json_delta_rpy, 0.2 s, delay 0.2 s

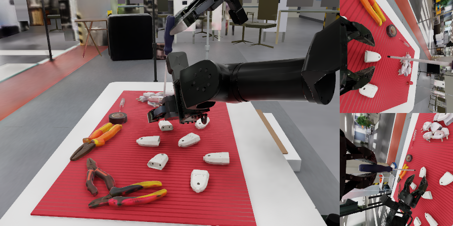R 535 -111 295, 73 29 -62, -38 92 -1, 25. L 547 -76 42, 30 -78 -55, -93 -36 0, 63. Camera 483 787 395, 6 -93 -36, -100 -6 0

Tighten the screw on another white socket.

{"right": {"position": {"x": 6.6, "y": 24.2, "z": -2.4}, "rotation": {"roll": -0.8, "pitch": -0.8, "yaw": 7.9}, "grip": 0.00}, "left": {"position": {"x": 5.7, "y": 18.5, "z": 1.2}, "rotation": {"roll": -0.2, "pitch": -0.2, "yaw": 12.4}}}
